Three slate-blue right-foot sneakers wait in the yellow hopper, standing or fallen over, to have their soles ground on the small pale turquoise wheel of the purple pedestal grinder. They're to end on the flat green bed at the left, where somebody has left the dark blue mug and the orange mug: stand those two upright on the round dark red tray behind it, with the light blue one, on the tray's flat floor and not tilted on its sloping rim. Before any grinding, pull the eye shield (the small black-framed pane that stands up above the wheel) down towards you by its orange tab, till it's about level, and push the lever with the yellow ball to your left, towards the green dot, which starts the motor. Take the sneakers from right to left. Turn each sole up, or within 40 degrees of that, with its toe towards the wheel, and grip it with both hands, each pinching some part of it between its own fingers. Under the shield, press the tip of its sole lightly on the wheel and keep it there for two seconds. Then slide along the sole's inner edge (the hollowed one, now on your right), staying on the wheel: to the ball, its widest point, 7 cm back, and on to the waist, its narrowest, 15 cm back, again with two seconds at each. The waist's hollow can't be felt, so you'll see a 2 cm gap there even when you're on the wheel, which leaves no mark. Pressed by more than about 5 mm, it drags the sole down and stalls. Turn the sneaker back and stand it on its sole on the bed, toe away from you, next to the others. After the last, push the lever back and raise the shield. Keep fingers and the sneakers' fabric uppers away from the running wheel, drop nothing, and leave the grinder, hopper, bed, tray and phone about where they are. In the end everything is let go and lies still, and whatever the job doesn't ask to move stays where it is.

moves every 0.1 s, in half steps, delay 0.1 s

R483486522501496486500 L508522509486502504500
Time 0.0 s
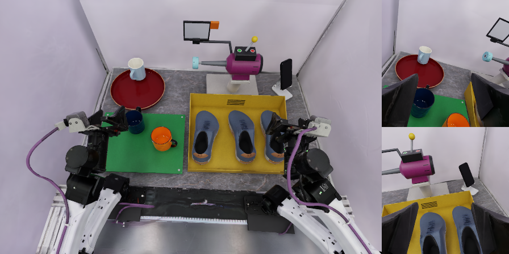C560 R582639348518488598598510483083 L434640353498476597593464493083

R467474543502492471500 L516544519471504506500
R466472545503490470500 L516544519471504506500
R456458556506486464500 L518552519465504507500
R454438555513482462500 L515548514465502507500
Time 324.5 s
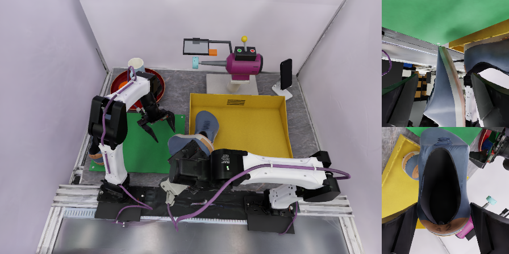C560 R505660323467580551443440557078 L474694354527587458577507563083

hold
hold
hold
hold
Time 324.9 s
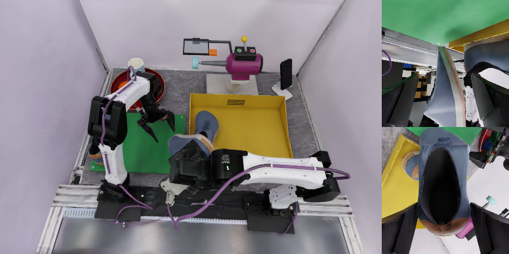C560 R505660323467580551443440557078 L474694354527587458577506563083

hold
hold
hold
hold
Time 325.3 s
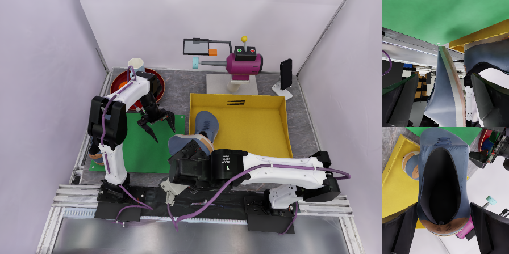C560 R505660323467580551443440557078 L474694354527587458577506563083

hold
hold
hold
hold
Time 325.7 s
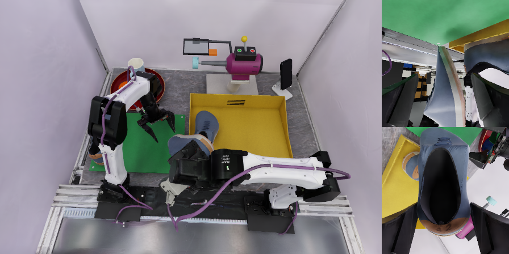C560 R505660323467580550443441557078 L474694354527587458577506563083

hold
hold
hold
hold
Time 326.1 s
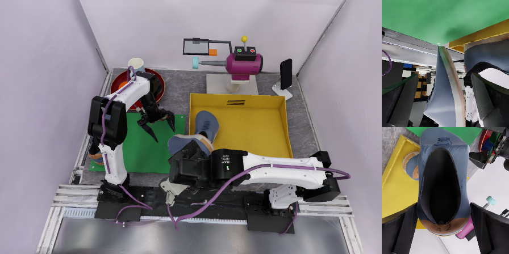C560 R505661322467580550443441557078 L474694354527587458577506563083

hold
hold
hold
hold
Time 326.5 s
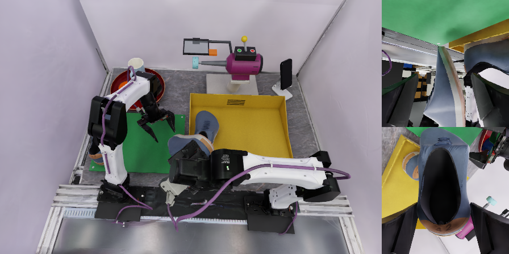C560 R505661322467580550443441557078 L474694354527587458577506563083

hold
hold
hold
hold
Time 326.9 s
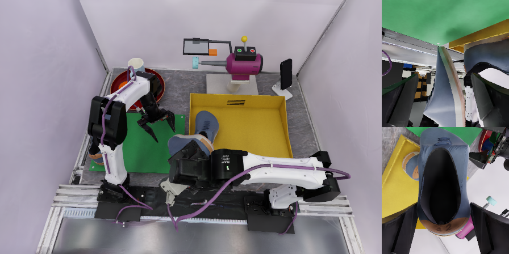C560 R505661322467580550443441557078 L474694354527587458577506563083

L511496487501502497500
L523492472502502496500
L536490458504502495500
L548486451504502495500
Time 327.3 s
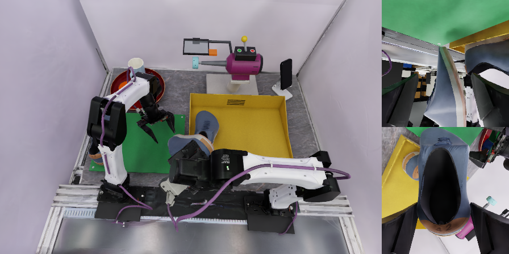C560 R505661323467580550443441557078 L474694352527587459577507563083

L555488451503500494500
L552492458501498495500
L545496466499496494500
L540496474499496494500
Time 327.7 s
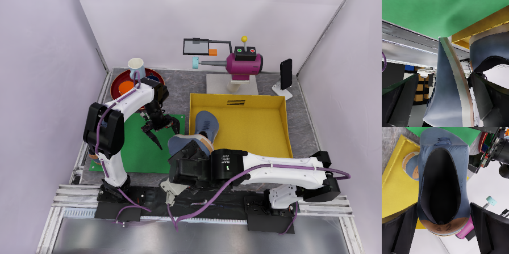C560 R505660322467580550443441557078 L480693345526588460579505561083

L536496479499496494500
L531494482499498494500
L528494484499498494500
L527494482499500494500
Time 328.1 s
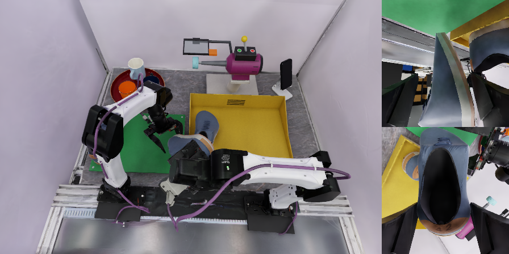C560 R505660322467580550443440557078 L483693342526588461578505563083

L525494480
L525494480
L525494483497500495500
L521494488497498495500
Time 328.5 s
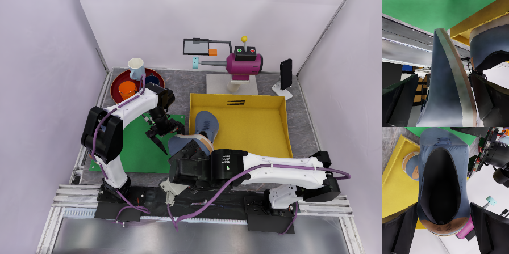C560 R505660322467580550443440557078 L485693340526588461578504563083

L517496493497498495500
L513496495497500495500
L513494495499500494500
L513494495499502494500
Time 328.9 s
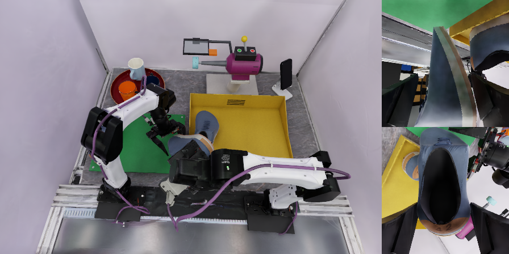C560 R505660322467580550443440557078 L486693339527588461577505563083

L511496496
L509496495498500497460
L505498497499500498460
L502500499499500498460
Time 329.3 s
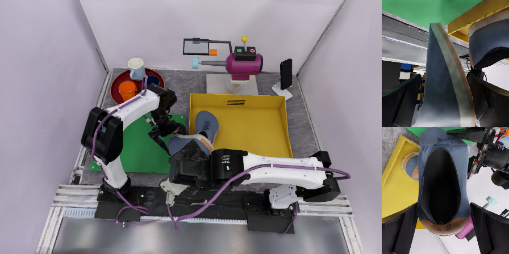C560 R505660322467580550443440557078 L487693339528587460577504563074

L502500499499502498460
L502500499499502498460
L500500500499502498460
hold
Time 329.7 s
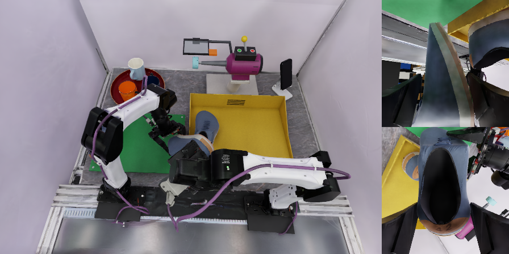C560 R505660322467580550443440556078 L487693339528587460577504564073

hold
hold
hold
hold
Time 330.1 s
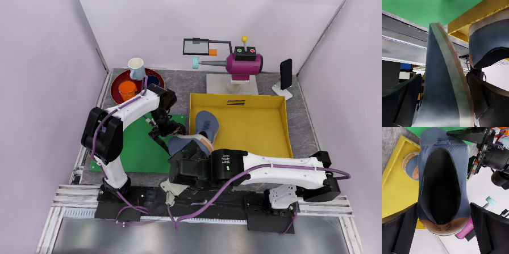C560 R505660322466580550443440556078 L487693339528587460577504564073

hold
hold
hold
hold
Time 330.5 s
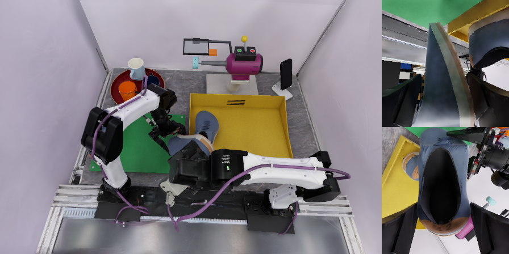C560 R505660322466580550443440556078 L487692339528587460577504563073

hold
hold
hold
hold
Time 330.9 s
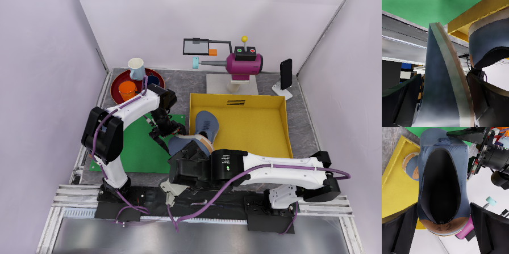C560 R505660322466580550443441557078 L488693338529587460578503563073

hold
hold
hold
hold
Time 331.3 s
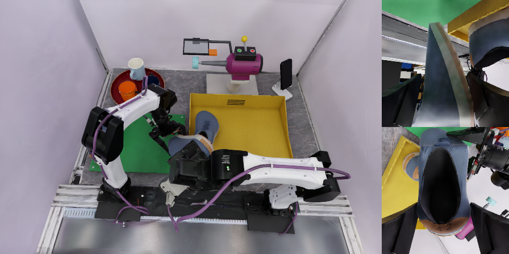C560 R505660322466580550443441557078 L488693338529587460578503563073

hold
hold
hold
hold
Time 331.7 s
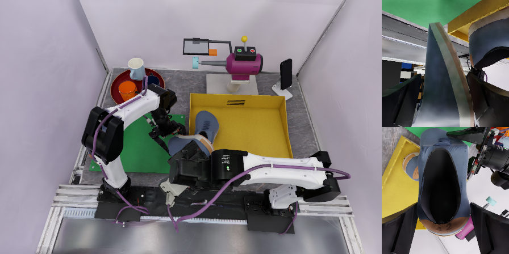C560 R505660322466580550443441557078 L488693338529587460578503563073

hold
hold
hold
hold
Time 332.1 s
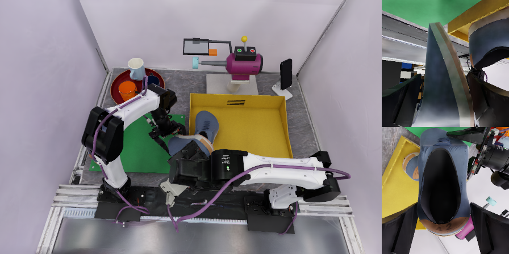C560 R505660322466580550443441557078 L488693338529587460578503563073

hold
hold
hold
hold
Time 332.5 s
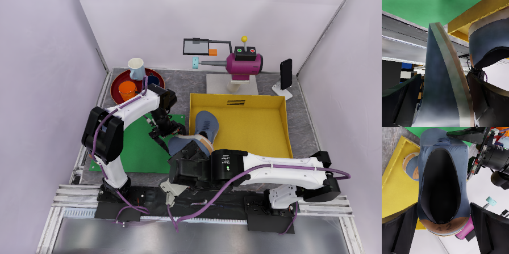C560 R505660322466580550443441557078 L488693338529587460578503563073

hold
hold
R495498512506498494490 L498494513506496494490
R490494522509496488490 L497492527510494489490
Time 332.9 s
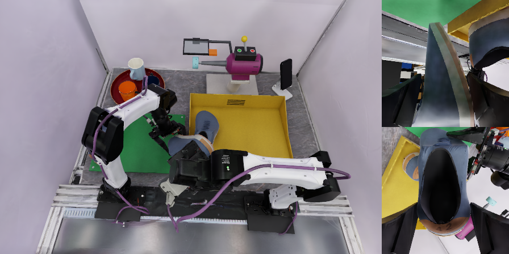C560 R505660322466580550443441557078 L488693338529587460578503563073

R480490540519492477490 L497486550518490480490
R473484556526488469490 L499480573527486470490
R471482566533484462490 L504474589531484463490
R475480568536482458490 L508470595536482458490
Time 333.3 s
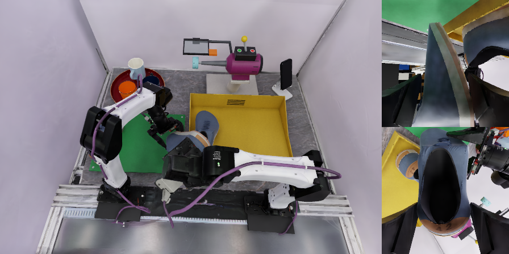C560 R501659326471580553437442552078 L486692344536586464576495565073

R480480568536482455490 L515468596537482457490
R483480566538482454490 L519466595536482455490
R488482565537482453490 L523464593538482454490
R491484563537482453490 L526464591537482453490
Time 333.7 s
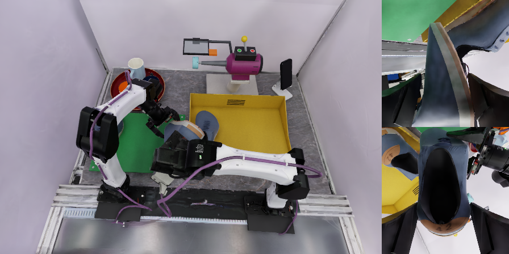C560 R497658335480576561424448540078 L485690356552583479568474568073

R496486560537482453490 L533466587536482451490
R500490556536482451490 L537468583534484452490
R507496551533482450490 L546472577533484450490
R512500551535484449490 L549474575533484450490
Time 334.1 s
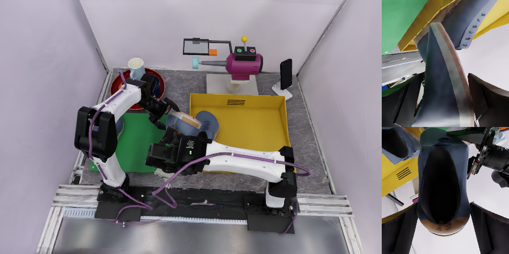C560 R496657343489571570413459528078 L489688367568573494556453568073

R519508547537484448490 L557478573534486447490
R522512545537484448490 L561478571536486446490
R531514540537486448490 L570476568536486446490
R539510535533486450490 L573474561533488446490
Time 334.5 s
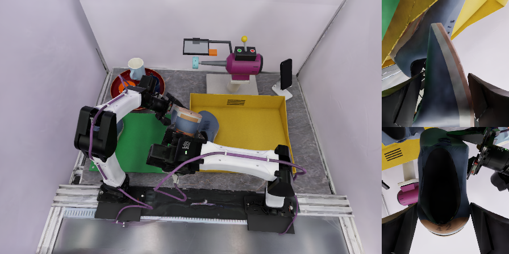C560 R497660348499563578405476518078 L495689376580559508541436565072

R536500525526490461490 L564468546526494454490
R536496521524490465490 L562466538524496458490
R531494517521492469490 L553466531521498462490
R530498512520492472490 L549470524521498464490
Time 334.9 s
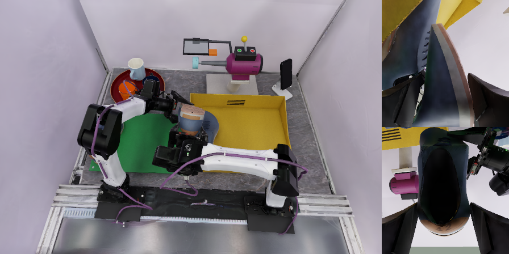C560 R502663352505555583401491512078 L502689382588544517526425560072

R526498508517492474490 L544474520517498466490
R519496505516492479490 L537474515518498471490
R518492503515494482490 L532472511517498474490
R517492501513494483490 L529472510516498476490
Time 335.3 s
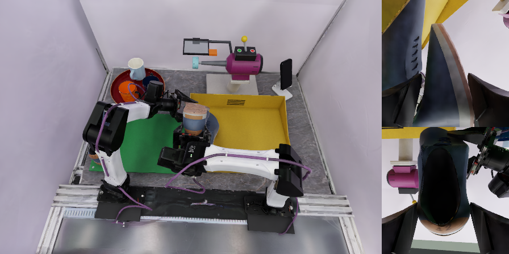C560 R505665354509550586400501510078 L507690385592534520517420557072

R517494501511494484490 L528474509516500476490
R517496501512494486490 L528478509515500477490
R513496499511494487490 L525480506514500480490
R510494497508496490490 L518478503513498483490
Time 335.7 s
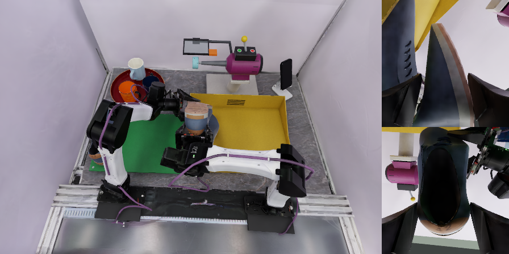C560 R507665355510547588401506508078 L511689387593528522512417555072

R505490497508496493490 L512476500512498486490
R504490495507496496490 L511476498512498488490
R504490495507498496490 L510478497510500489490
R506492494505498497490 L510480497510500489490
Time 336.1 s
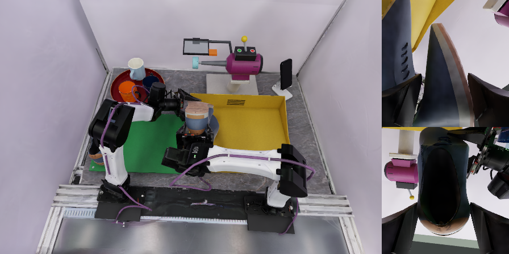C560 R508665355511545588401509508078 L511689387594526522510417555072

R504492495 L508480498511500491490
R504494495 L507480500512500493490
R503496498 L505480501515500494490
L505482504515500494490
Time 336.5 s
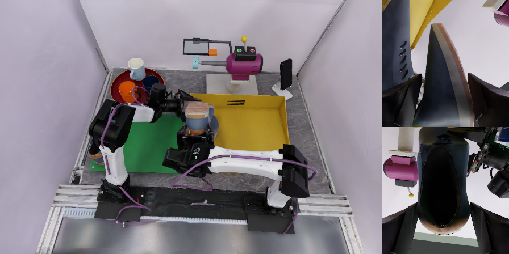C560 R508665355511544589401511507078 L512689387594524522508417556072

L502486503513500495490
L502488503512500497490
L502492503511500498490
R500502500499500505490 L501494502509500499490
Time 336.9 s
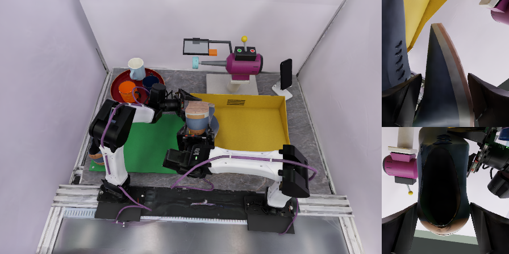C560 R508664355511542590401512507078 L513687387595522523506416554072

R500502500499500505490 L501494502509500499490
R497504499499500505490 L501496502507500500490
R496504500499500505490
R496504500499500505490
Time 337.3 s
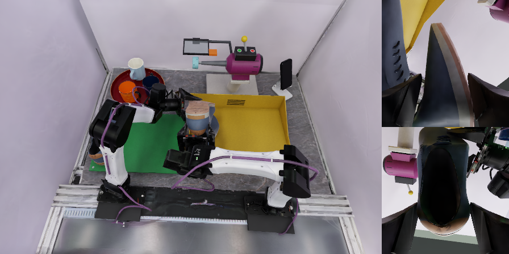C560 R508664354511542590401512506078 L513687387595521523505415553072

R496504500499500505490
R496504500
R496502500
R496502500
